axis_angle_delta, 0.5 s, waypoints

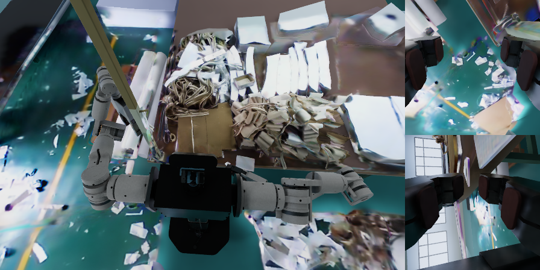R 288 -185 -3, 49 83 -26, -13 -23 -97, 35. L 436 440 222, -10 -2 -100, -65 -75 8, 102. Camera -199 -45 1393, 46 3 -88, 6 -100 0

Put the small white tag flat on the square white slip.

right position: 0.2 0.6 -0.1; rotation: 0.85 -0.18 0.49 0.2; gripper: 1.3
left position: 0.0 0.0 0.0
